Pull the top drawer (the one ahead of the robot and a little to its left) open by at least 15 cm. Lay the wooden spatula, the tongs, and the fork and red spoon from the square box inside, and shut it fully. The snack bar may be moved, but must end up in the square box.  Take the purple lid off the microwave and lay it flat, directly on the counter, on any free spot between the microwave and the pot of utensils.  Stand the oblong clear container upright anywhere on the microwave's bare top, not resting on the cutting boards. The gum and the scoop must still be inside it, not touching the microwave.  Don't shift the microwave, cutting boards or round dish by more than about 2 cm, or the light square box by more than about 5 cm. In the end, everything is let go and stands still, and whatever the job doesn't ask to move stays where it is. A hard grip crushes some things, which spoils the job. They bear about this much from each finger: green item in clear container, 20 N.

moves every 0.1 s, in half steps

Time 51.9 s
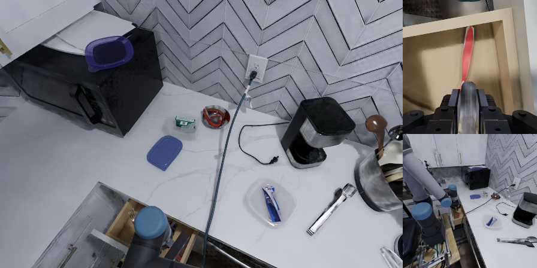C553 R468712287500600500443500418014

R499530498
R500536500
R499534498
R499534498
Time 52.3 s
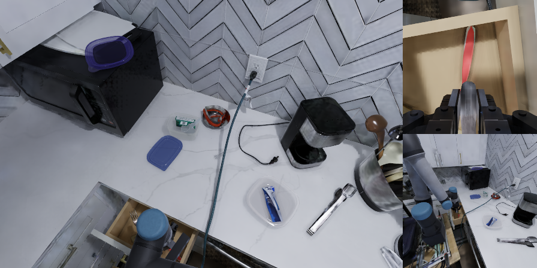C553 R468718287500600500443500418014

R499534498
R499534498
R499530498
R502528499
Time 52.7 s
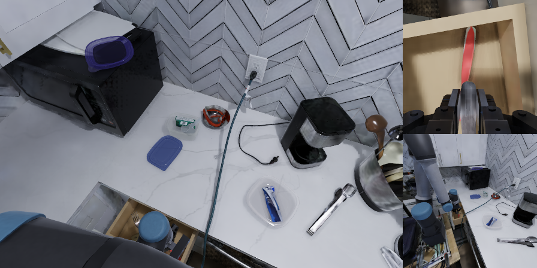C553 R468724287500600500443500418014

R502530501
R502534501
R501534504
R501534504
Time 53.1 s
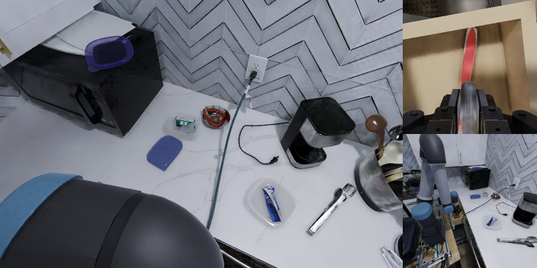C553 R468730288500600500443500418014

R504534505
R503534503
R504528505
R504528507
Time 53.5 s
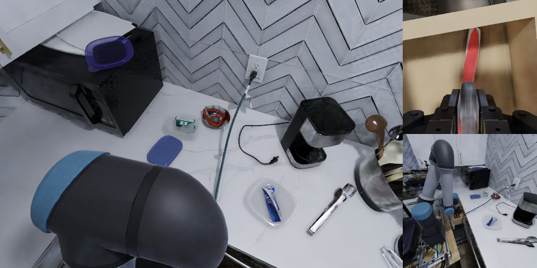C553 R468735288500600500443499418014

R505528511
R506532513
R506530513
R508532512
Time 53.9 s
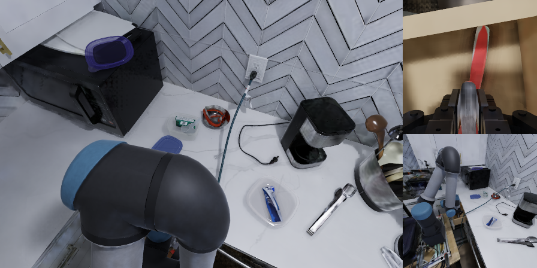C553 R469741290500600500443499418014

R508532512
R508532514
R507526510
R507518509
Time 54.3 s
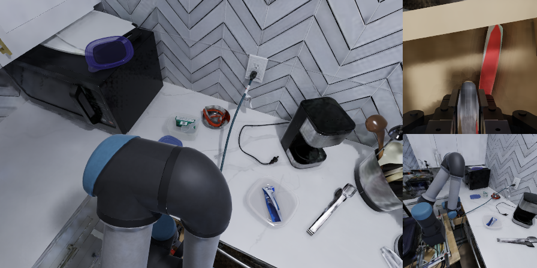C553 R470746292500600500443499418014

R504514505
R504508505
R503506503
R503502503502500499514
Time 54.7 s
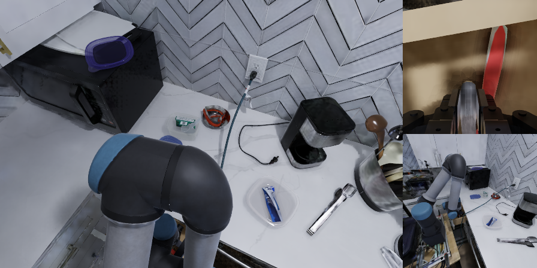C553 R470747293500600500443500418014

R502502501502500499512
R502502501500500500512
hold
hold
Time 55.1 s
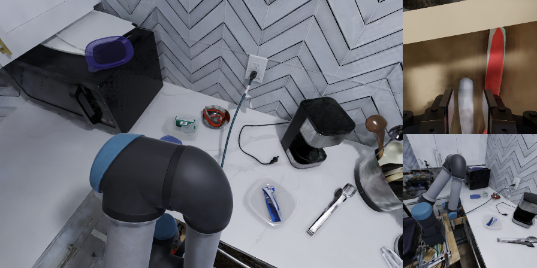C553 R470747293500600500443500418026

hold
hold
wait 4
R491456482
R484412465
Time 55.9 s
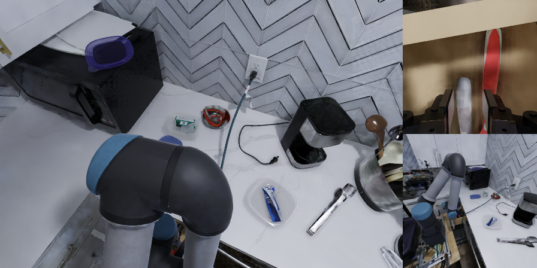C553 R470743291500600499443499418026

R482372466
R488370479
R494366493
R498366499
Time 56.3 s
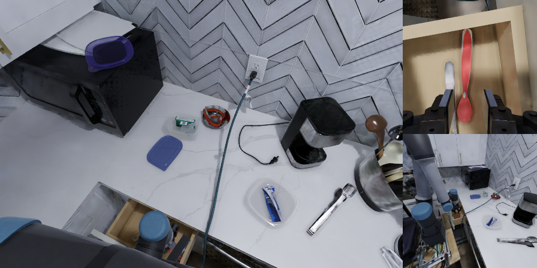C553 R468720287500600499443499418026

R512368505502504499509
R525370508502510499509
R551394511502520499529
R566414513503526497522
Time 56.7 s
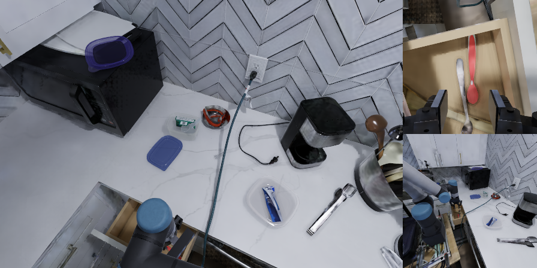C553 R473699288500600499437499423042

R551456511501518498520
R522478506502508499507
R501498504
R501496502
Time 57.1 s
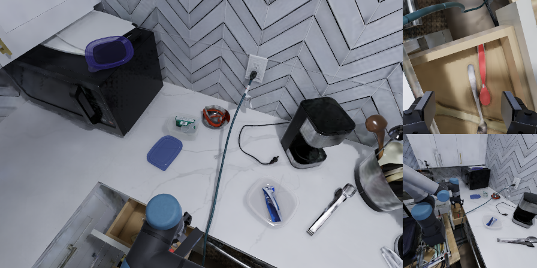C553 R478695289500600500432500427056

hold
hold
hold
hold
R509496510500504500500
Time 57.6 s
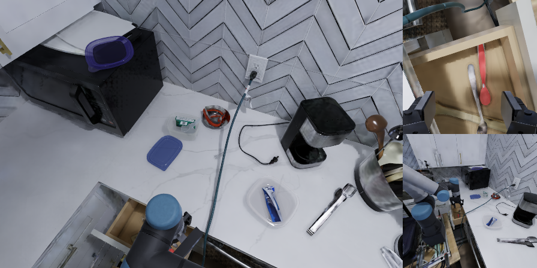C553 R478694289500600500432500427056

R534488532500518500500
R575476562500540500500
R620466589500562500500
R666462605500578500500
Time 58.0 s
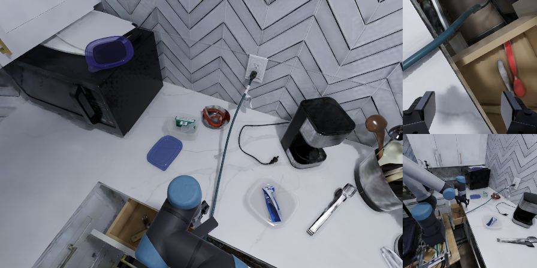C553 R493690301500600500415500448056

R708462606500590500500
R748468593500600500500
R777476570500606500500
R794486540498606501500
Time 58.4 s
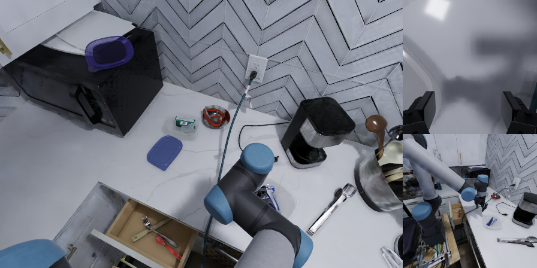C553 R539684317501600500400501508056

R795496507499604502500
R784506477501598502500
R757514453500588500500
R716518442500574500500
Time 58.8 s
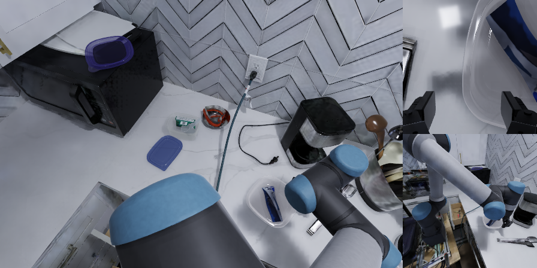C553 R589684313501600500422500563056

R662518442498556501500
R600514457501536502500
R542508480501516502500
R509504493
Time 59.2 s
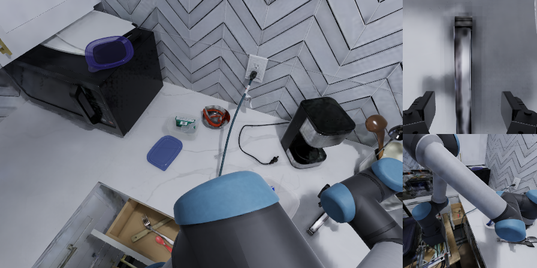C553 R606686307500600500437500578056

hold
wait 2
R507512502498500501493
R514520506498500501493
R519526509498500501493
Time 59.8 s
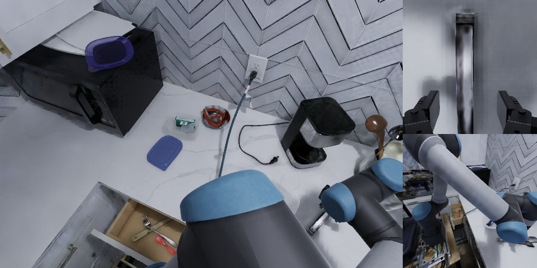C553 R608688307500600500437500578049

R519526509
R519526509
R515520508
R513520509
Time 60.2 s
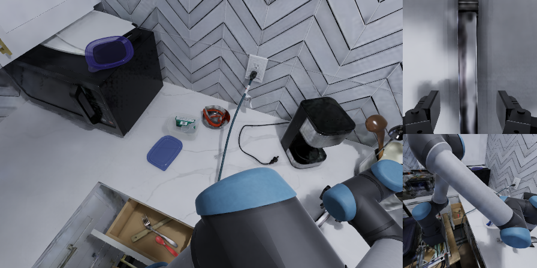C553 R610693308499600499437500578048

R513522511
R516528514
R514526515
R514528515
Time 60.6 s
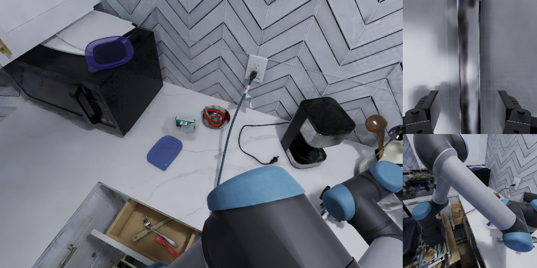C553 R613697310499600499437500578048

R510520512
R507514510
R504508507
R504506507
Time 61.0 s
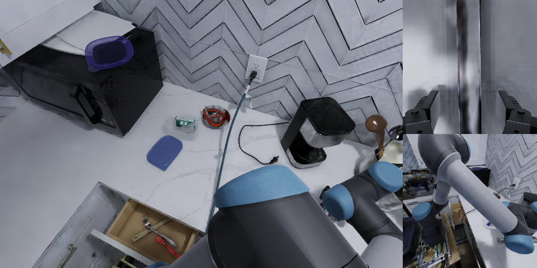C553 R614700311499600499437500578048

R504504505
R501502504500500500460
R501502504500500500460
R501500504500500500460
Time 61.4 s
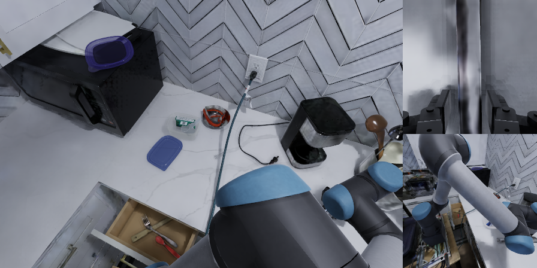C553 R615700311499600499437500578024

R501500504499498498469
R499500502500500500483
R498500501500500500483
R498500501500500500483
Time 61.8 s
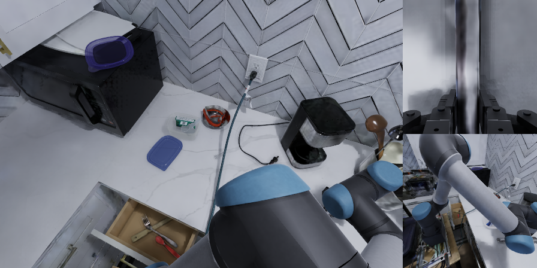C553 R614700312499600499437500578017

hold
hold
hold
hold
R491454498500496500490
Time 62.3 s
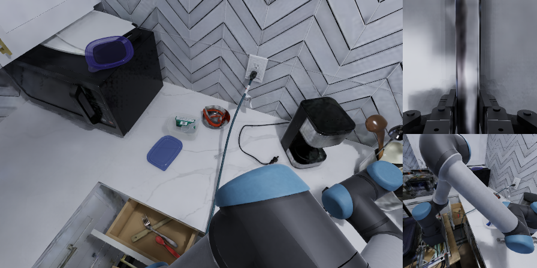C553 R614700312500600499437500578017

R481410497500492500490
R446390494500478500490
R419404494500468500490
R398416491500460500490
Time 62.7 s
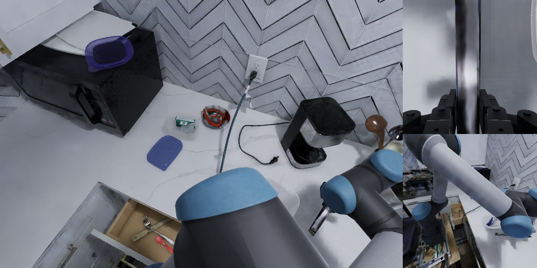C553 R604683310499600499427500568017

R396418492502458499490
R396420492501458498490
R394420492501458498490
R432448494500474500490
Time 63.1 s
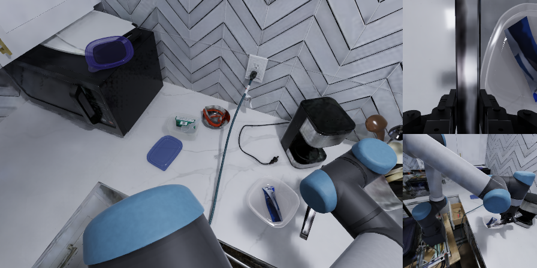C553 R585670309500600499412500547017

R470476498500488500490
hold
hold
hold
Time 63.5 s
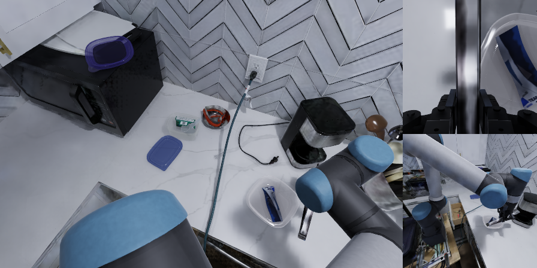C553 R584668309500600499411500545017

hold
R489500505500496500490
R460504521500488500490
R417510546500474500490
R369516566500462500490
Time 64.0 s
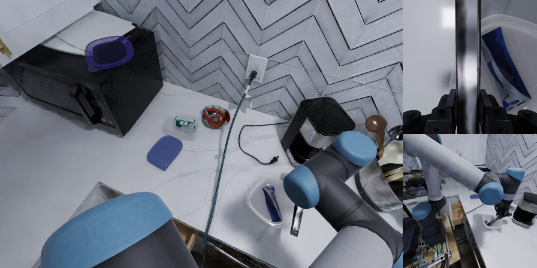C553 R574669314500600499407500535017

R327522573500450500490
R291528569500440500490
R264532556502432499490
R244536534502426499490
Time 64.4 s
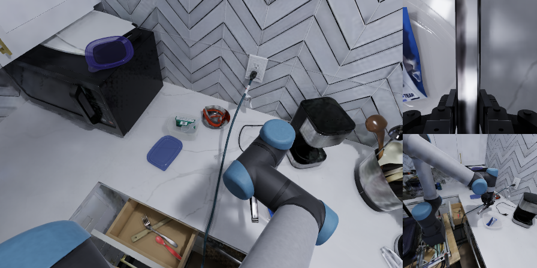C553 R536675325500600499400500498017

R234538508502424499490
R234540479500422500490
R245540451500422500490
R264540427500424500490
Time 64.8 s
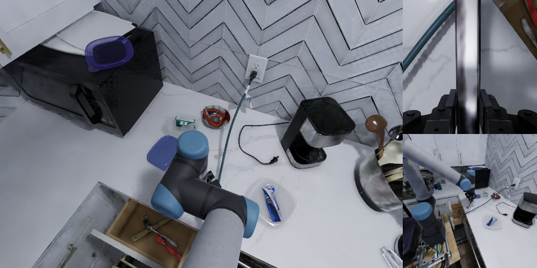C553 R488682321500600499413500451017

R290540411500428500490
R321536401500434500490
R354532402500442500490
R388526411502452499490
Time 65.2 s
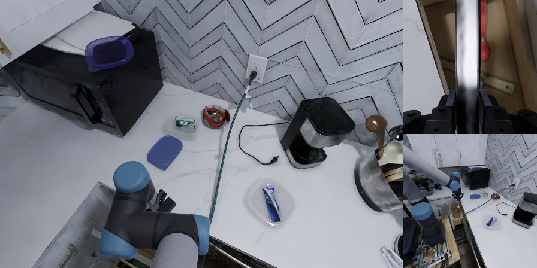C553 R457689303500600499439500421017

R422520428502464499490
R454512455502478499490
R482506480500490500490
R496502495
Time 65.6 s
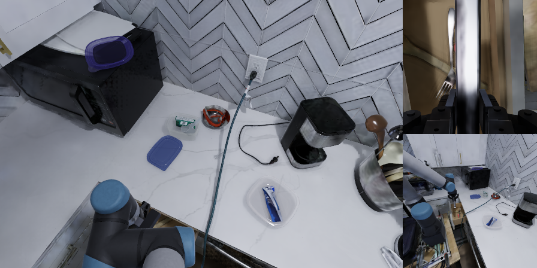C553 R448691296500600500450500413017

hold
hold
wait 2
R500512500
R500524500
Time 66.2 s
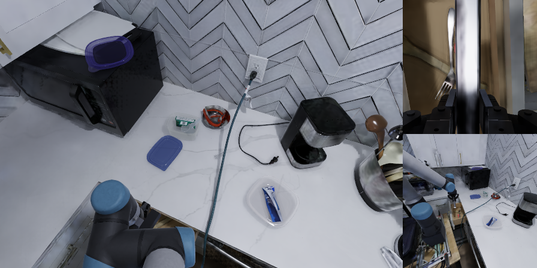C553 R448692296500600500451500413017

R500534500
R500534500
R500534500
R500534500
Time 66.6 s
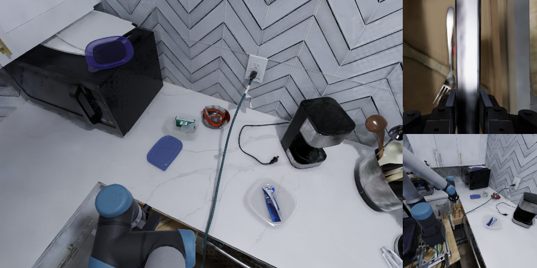C553 R448698296500600500451500413017

R500530500
R500530500
R500530500
R500534500
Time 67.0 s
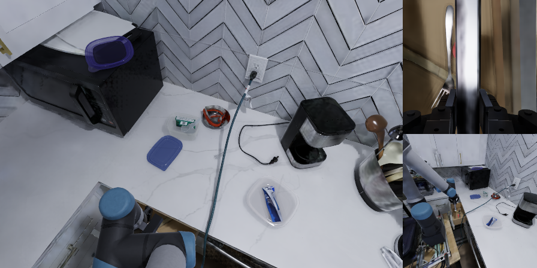C553 R448703296500600500451500413017

R500534500
R500536500
R500536500
R500530500
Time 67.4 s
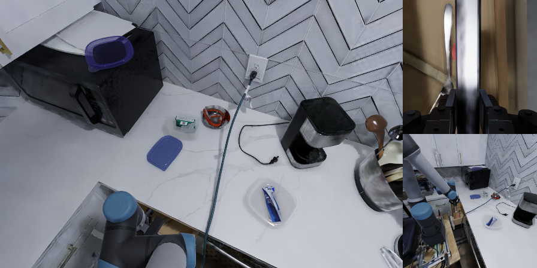C553 R448709296500600500451500413017

R499530498
R499530498
R499534498
R500534500
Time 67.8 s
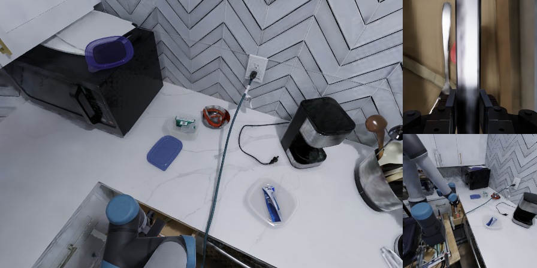C553 R448715296500600500451500413017

R500536500
R500536500
R500530500
R500530500
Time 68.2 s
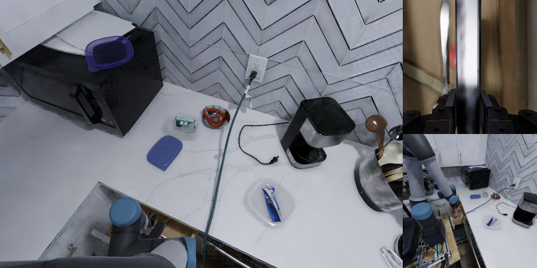C553 R448720296500600500451500413017

R502530499
R502534499
R502534501
R501536502
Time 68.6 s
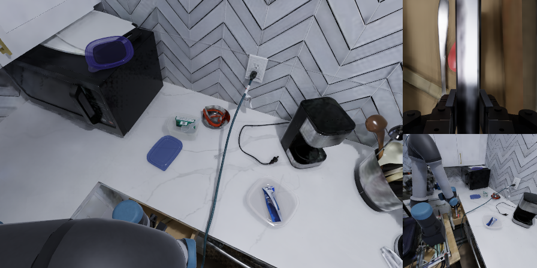C553 R449726296500600500451500413017

R501534502
R501530502
R504528505
R504530507
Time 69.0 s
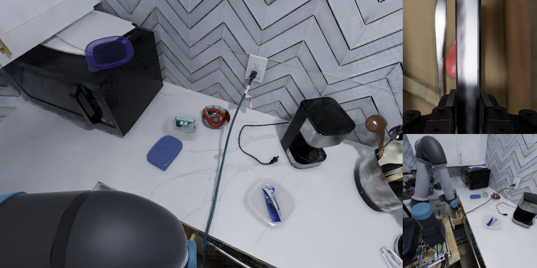C553 R449732296500600500451500413017

R505532511
R503534512
R503534512
R505534509
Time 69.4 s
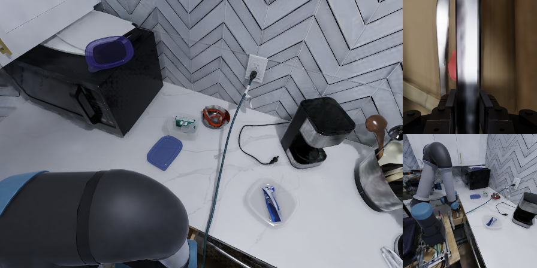C553 R449738298500600500451500413017

R505528509
R505520509
R502514508
R504508505
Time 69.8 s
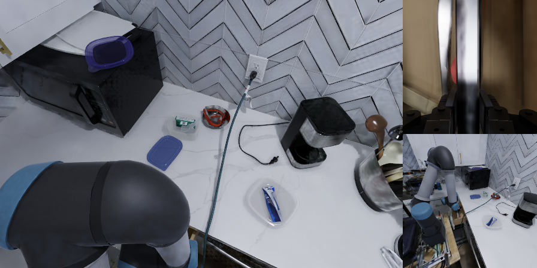C553 R450741298500600500451500413017

R504506505
R504502505500500500517
R501502504500500500517
R501502502500500500517
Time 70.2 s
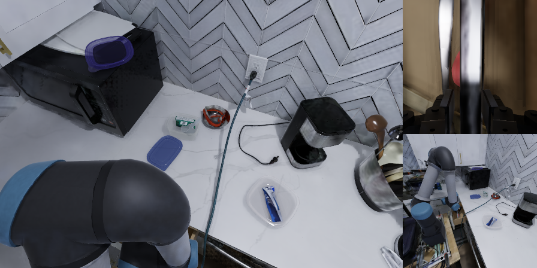C553 R450741299500600500451500413029

R501500504500500500509
hold
hold
hold
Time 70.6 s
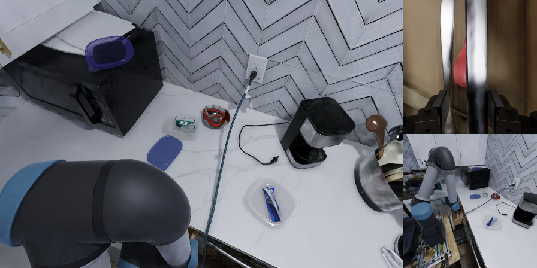C553 R450741299500600500451500413034

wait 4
R495458489
R490416478
R488382470507500494500
R488384466509498487500
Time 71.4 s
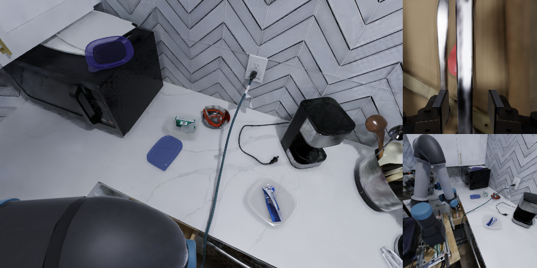C553 R449727295502600501451502413034

R484388457516496477500
R480394450517496472500
R471414440522498467500
R465430435521500465500
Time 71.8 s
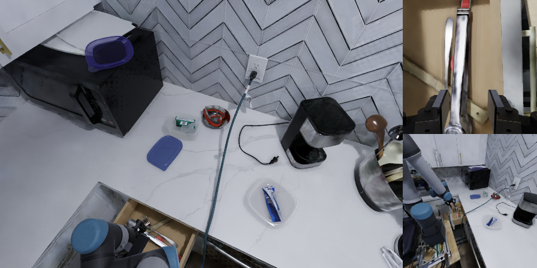C553 R445709287520597513454521414034

R458444431521500465494
R458444431521502465494
R456444431521502465492
R456444433523502464500
